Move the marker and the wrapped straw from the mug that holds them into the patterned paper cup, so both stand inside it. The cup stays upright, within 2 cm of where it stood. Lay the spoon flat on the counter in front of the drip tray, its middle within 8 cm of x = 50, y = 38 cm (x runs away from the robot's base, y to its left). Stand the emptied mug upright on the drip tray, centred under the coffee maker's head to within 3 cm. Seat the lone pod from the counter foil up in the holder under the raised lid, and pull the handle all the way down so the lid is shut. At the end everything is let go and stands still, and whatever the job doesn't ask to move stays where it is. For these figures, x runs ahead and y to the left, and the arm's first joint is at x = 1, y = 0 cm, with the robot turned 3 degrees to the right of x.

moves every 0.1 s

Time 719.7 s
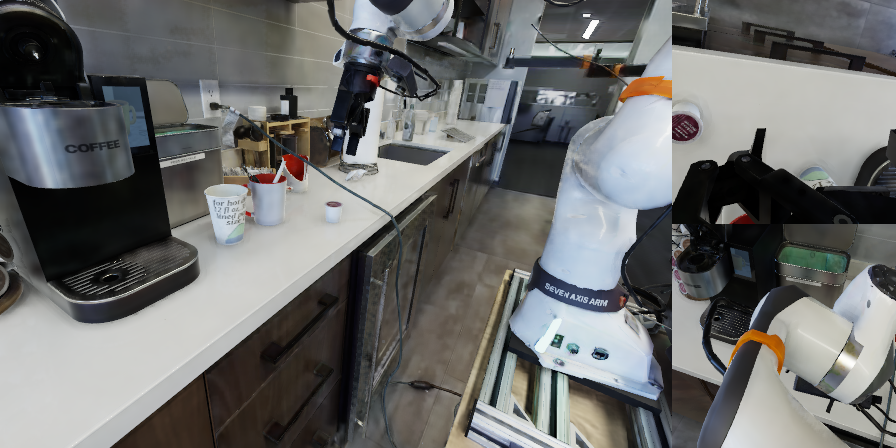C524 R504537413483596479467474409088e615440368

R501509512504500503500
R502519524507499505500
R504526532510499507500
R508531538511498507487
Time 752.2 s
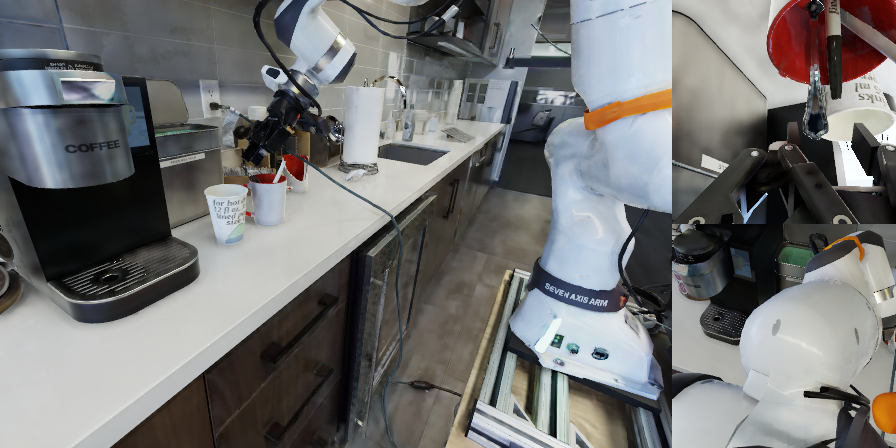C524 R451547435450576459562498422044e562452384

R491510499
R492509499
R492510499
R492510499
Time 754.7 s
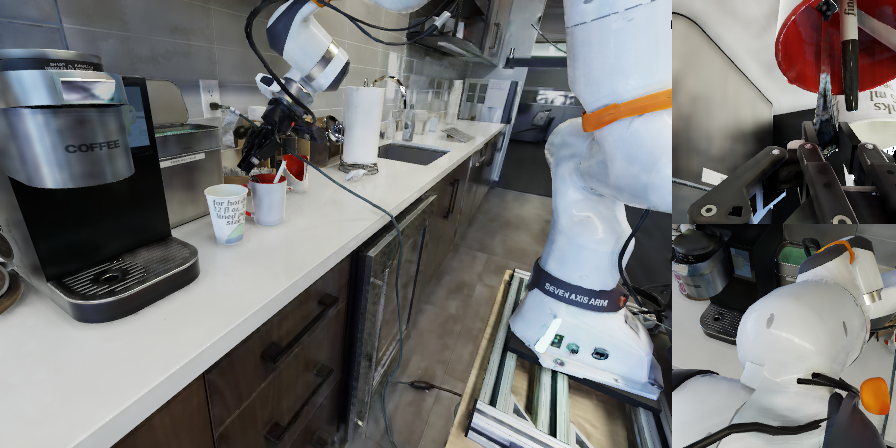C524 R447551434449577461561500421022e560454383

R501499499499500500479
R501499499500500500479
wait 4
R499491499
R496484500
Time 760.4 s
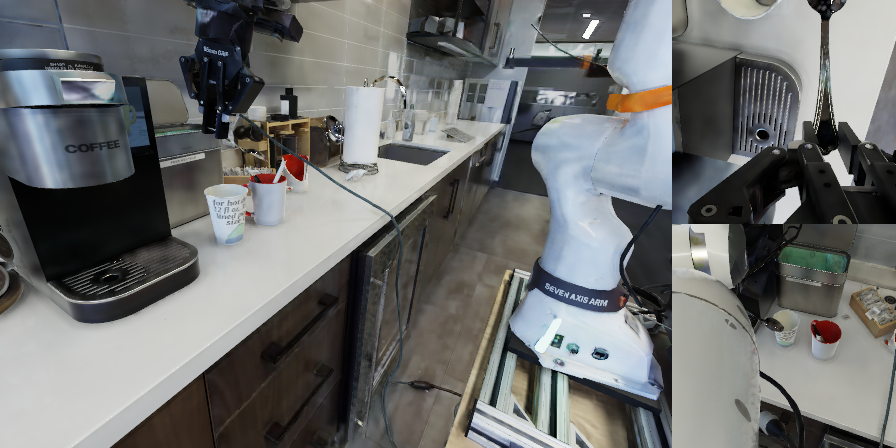C524 R455523375482598502590518460022e586441372

R511525472508492498490
R509529476508493498490
R507533478508493498490
R506540475510492497490
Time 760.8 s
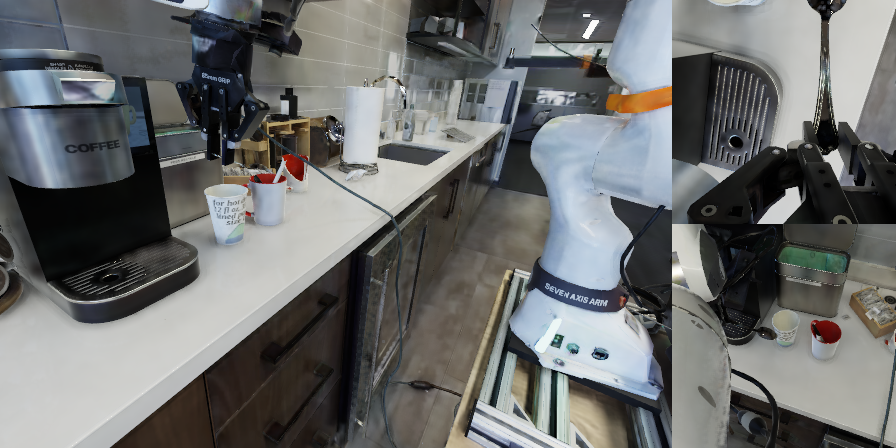C524 R458532368487599510593516467022e585442370

R504533477508493498490
R504535476508493498490
R504537476508493497490
R505541475509492497490
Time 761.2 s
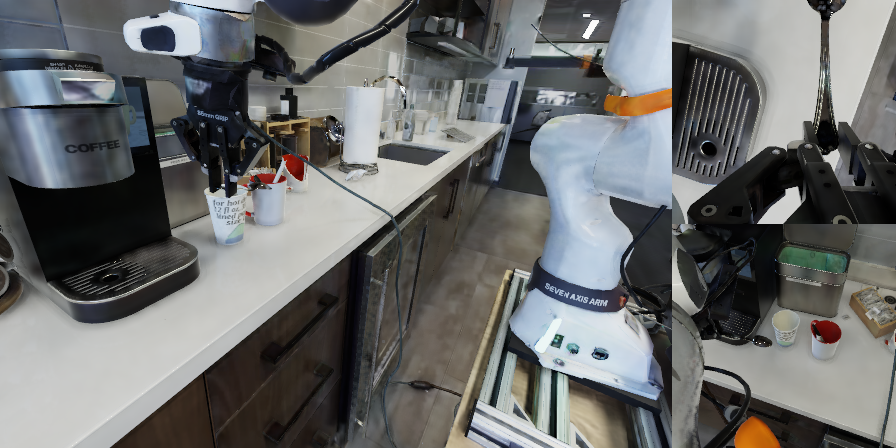C524 R460542363491598519596514474022e580443367

R504534478506493498490
R504536477507493498490
R505537477507492497490
R506541475509492496490
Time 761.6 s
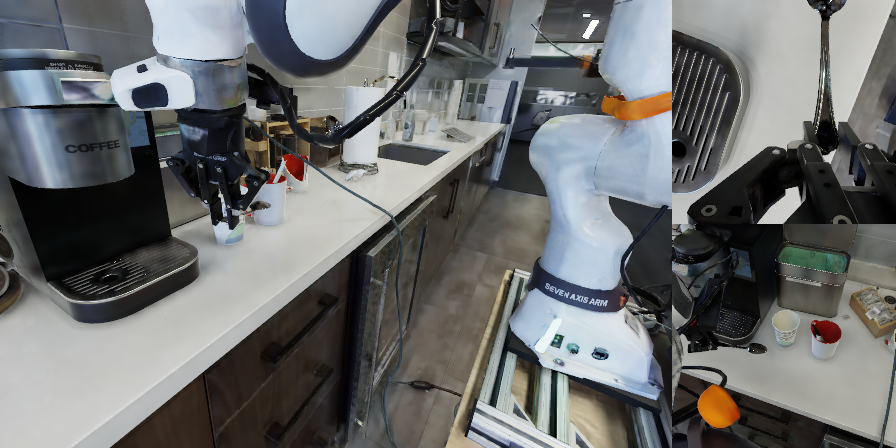C524 R462552358495596527598511481022e575445363

R505534478506493497490
R503536476506493497490
R502537476507493496490
R500540473508492496490
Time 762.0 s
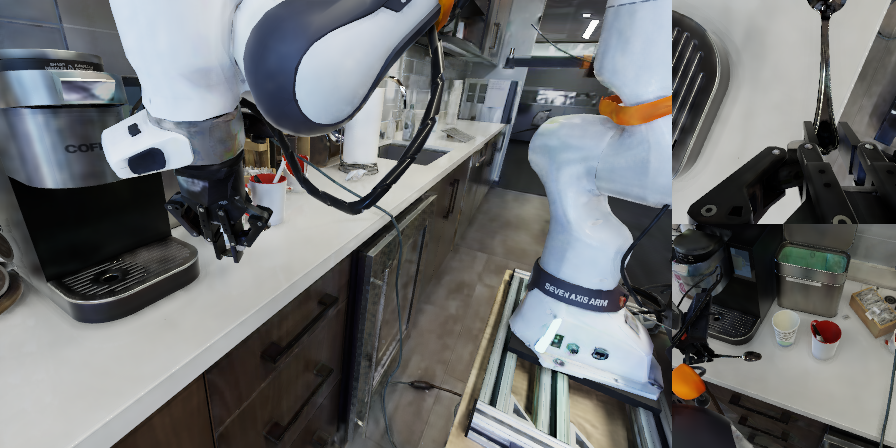C524 R464563353498594534599507487022e570448358

R498533476506493497490
R490531473504494497490
R483528474501495497490
R479525474500495497490
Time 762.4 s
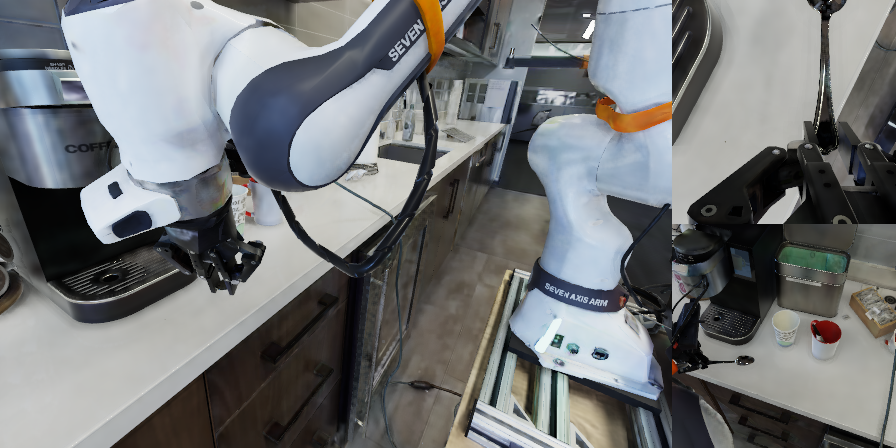C524 R462572347499592539600504492021e563452353

R480524475500496497490
R486519479499496497490
R489517482499497497490
R492515484498497496490
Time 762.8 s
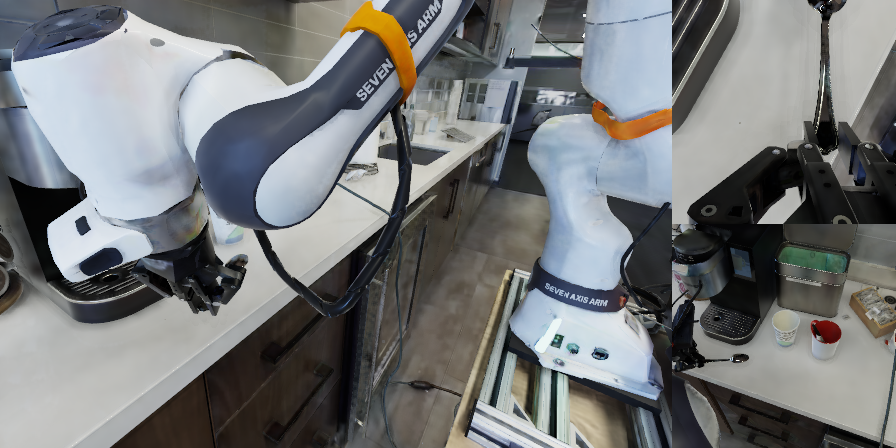C524 R458577343499591540600504494021e558457350

R494513485497497496490
R496512486497497496490
R497511486496498496490
R498511487496498496490
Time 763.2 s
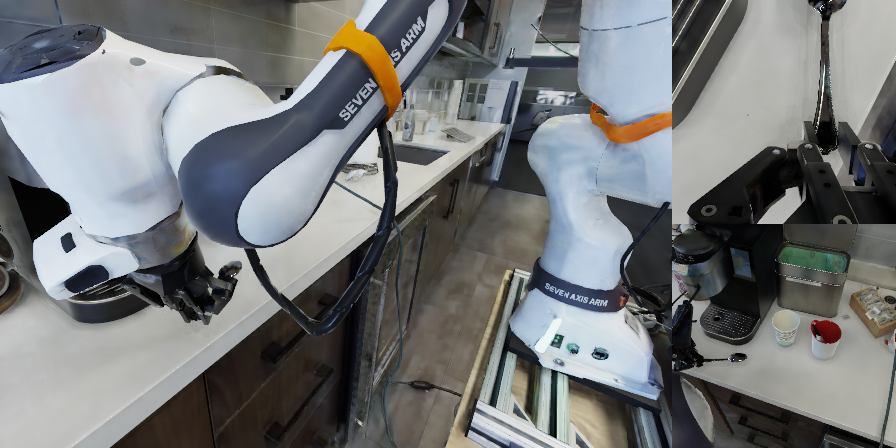C524 R455580341499591541600503495021e555460348

R498511487496497496490
R499511487496497496490
R500509488496497496490
R501507489496497496523
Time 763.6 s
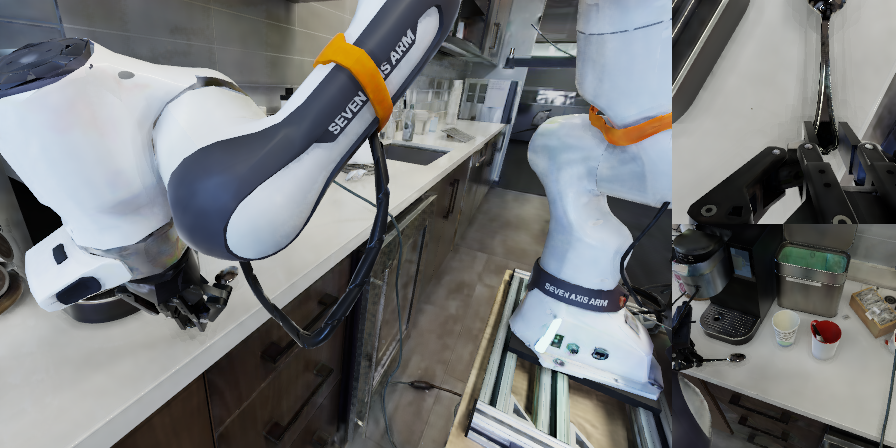C524 R454582340499591541600503495021e553462347

R502505490496497497523
R503504491496498497523
R504503491496498497515
R504503491496498497506
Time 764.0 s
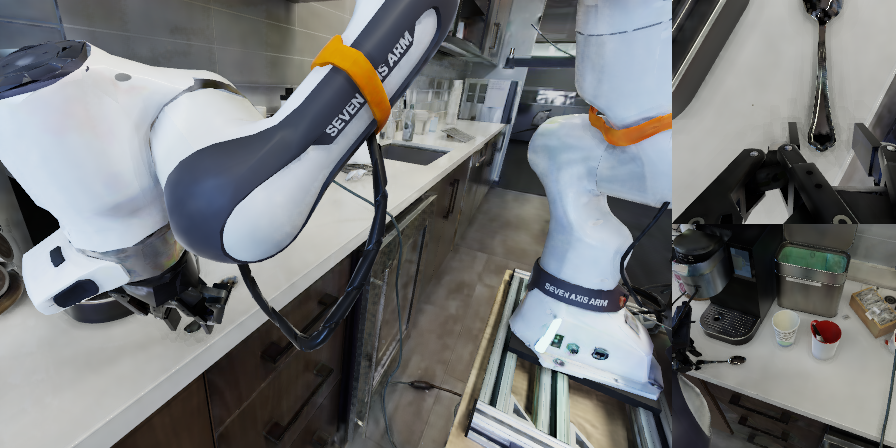C524 R454582339500592540600502495045e553462347

R503503492496498497500
R502502496497499498500
R501501499
hold
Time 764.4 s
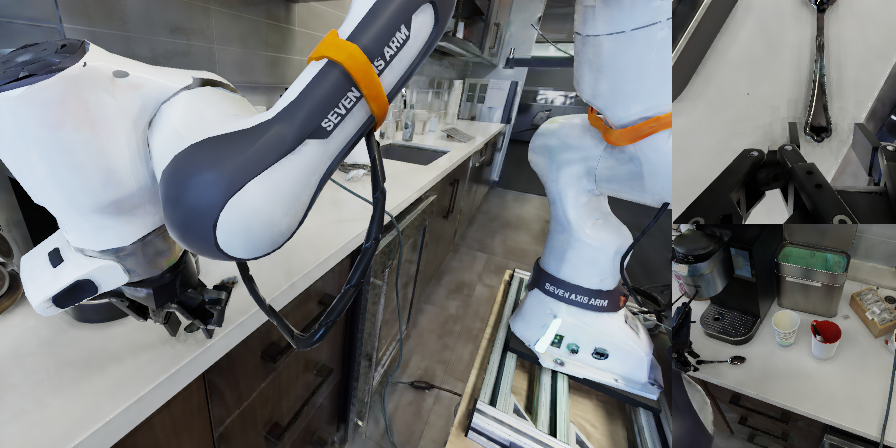C524 R455583338501593538600500497045e552462347

hold
hold
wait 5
R504478508
R509457515
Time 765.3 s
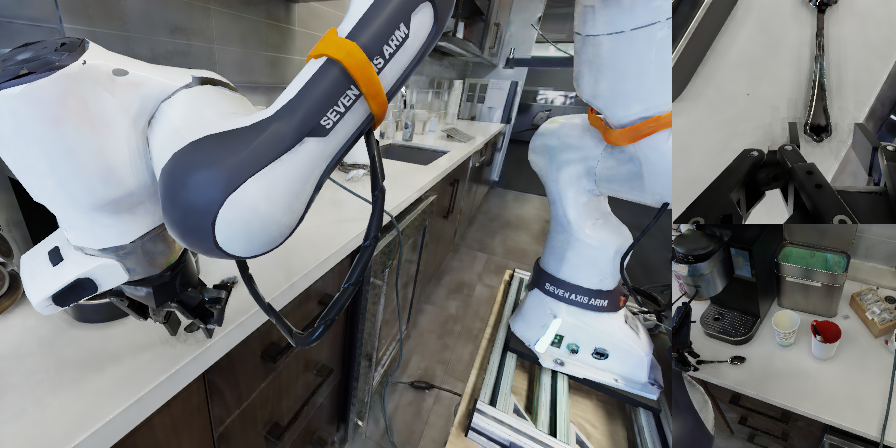C524 R455582338502593538600500497045e553461349

R514443531496504504500
R519435544493507507500
R526441558489512510500
R532449565486514512500
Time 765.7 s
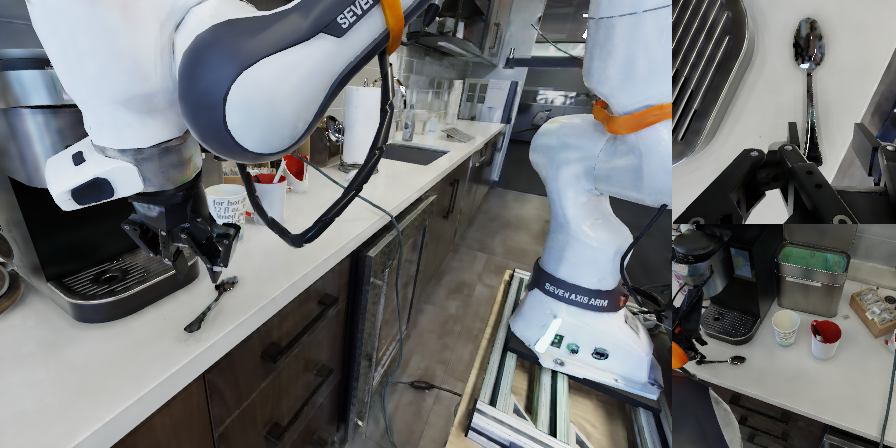C524 R455565350499595532599506487045e562453356

R534457565484515514500
R534461564483515516500
R531468555485513514500
R527473547486512512500
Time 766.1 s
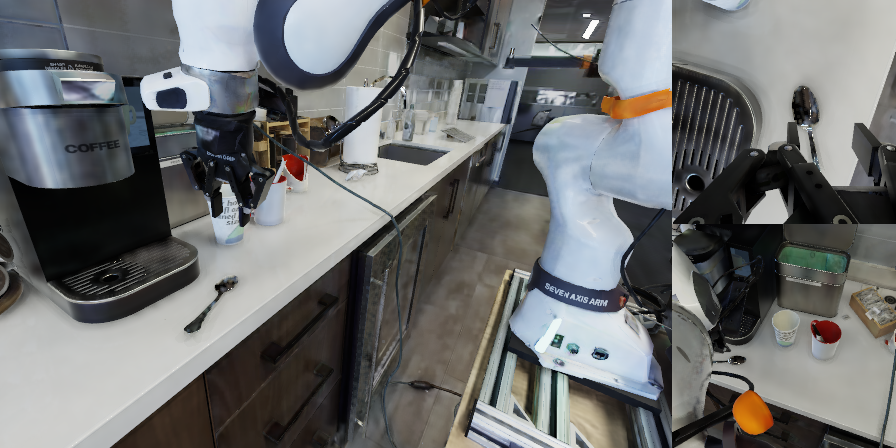C524 R461552371491598520594515470045e577444367

R523477540488510510500
R517485525491507508500
R511488526493506506494
R508489530493507505494
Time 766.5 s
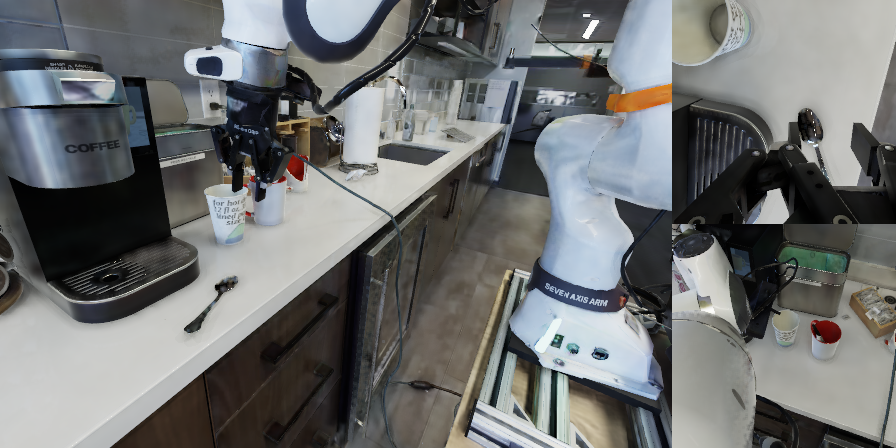C524 R465547380487598513590517460043e586441372

R505488537493508505500
R504490532495506504500
R500490534495506503500
R497490535495507502500
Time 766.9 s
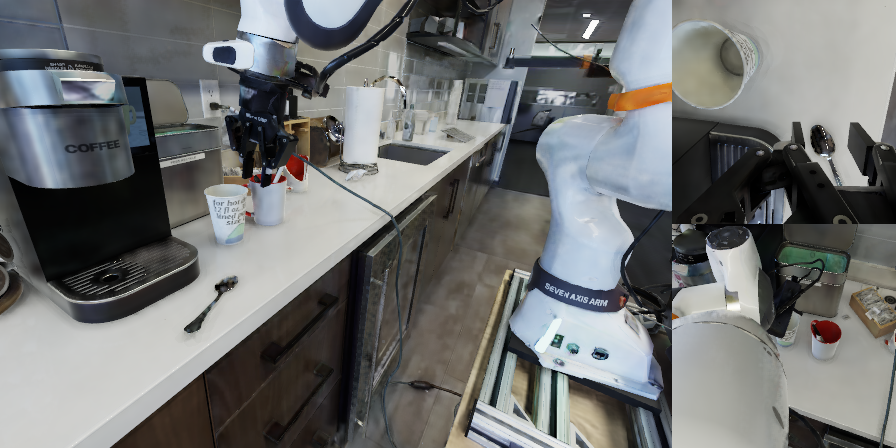C524 R466544390486599509586517452038e588441374

R494490541495508501500
R495492534497506500500
R492495536498506497491
R489498538498506495491
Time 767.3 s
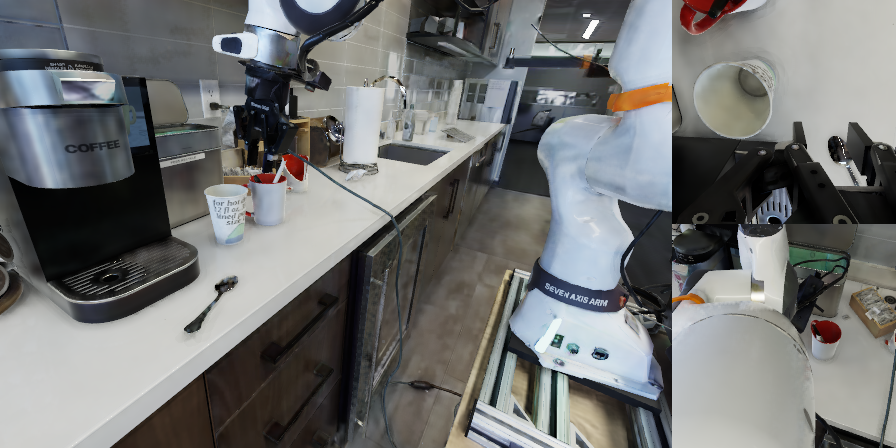C524 R465540402486599505582515444033e586441376

R485499543498507494493
R486500537498506495500
R485500539499506495500
R484500541499506494500
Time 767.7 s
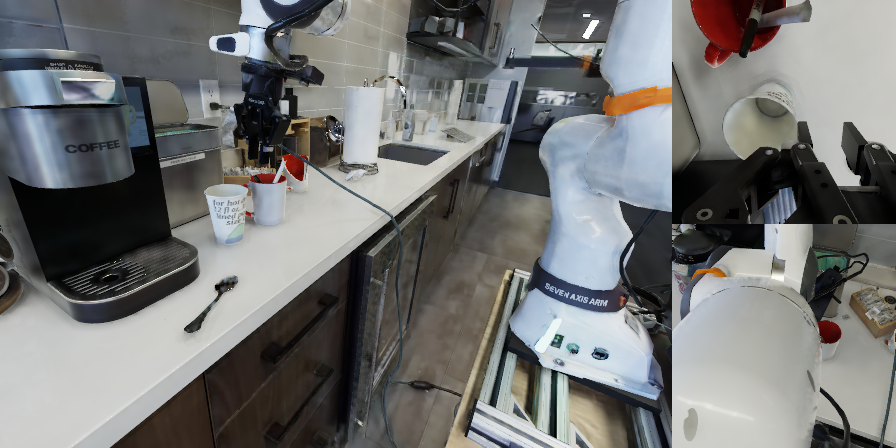C524 R462540412490599503578510439029e579443376

R484499543498507494500
R485499538499505495500
R486500535499505495500
R487500530499504496500
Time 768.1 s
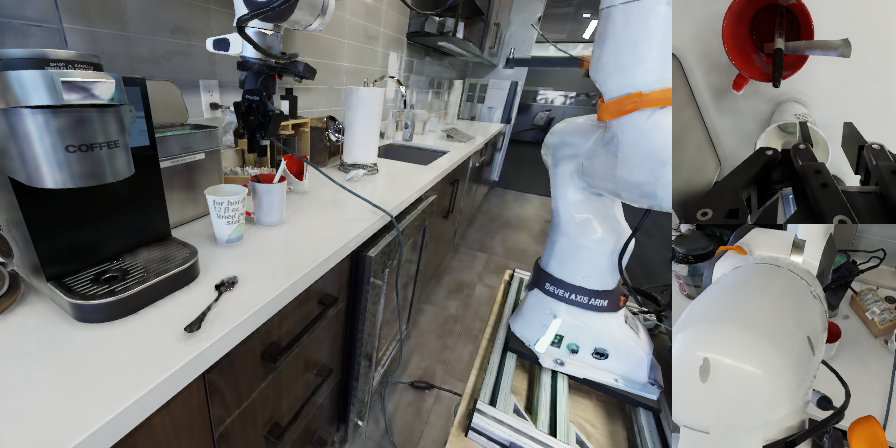C524 R459539422494600501575505434029e572446377

R488500527499504496500
R490500525500503496500
R492500522500503497500
R493501519500502497500
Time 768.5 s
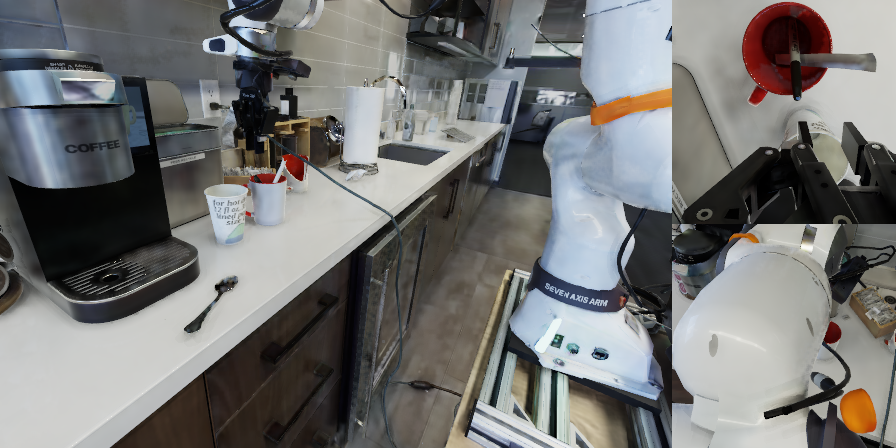C524 R456538428497600500573502431029e566450379

R494501517500502498500
R495500516500502498500
R495500515
R496500515500502498500
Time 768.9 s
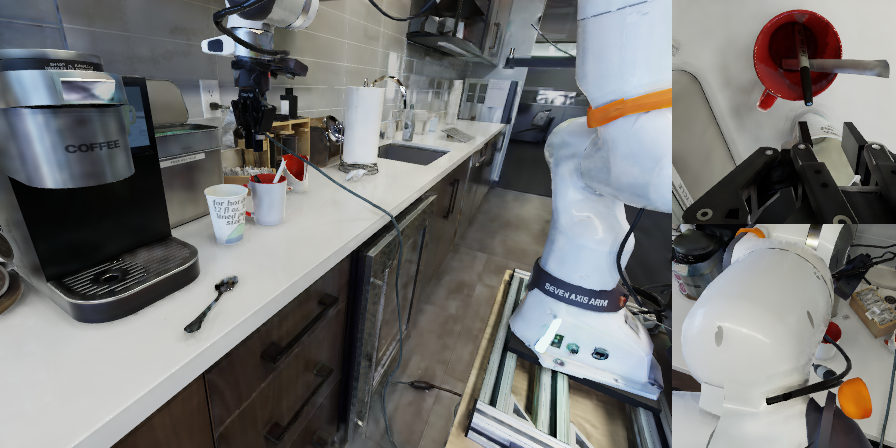C524 R455538431499600499571501430029e563451380

R497500513
R498501510
R498501508
R499501506
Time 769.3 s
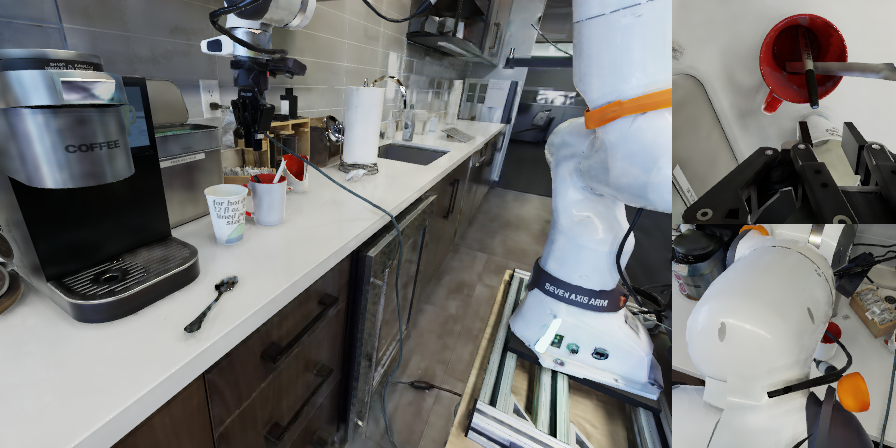C524 R454538433499600499571500429029e561452380

R500501505
R500501505
R500501505
R500501503
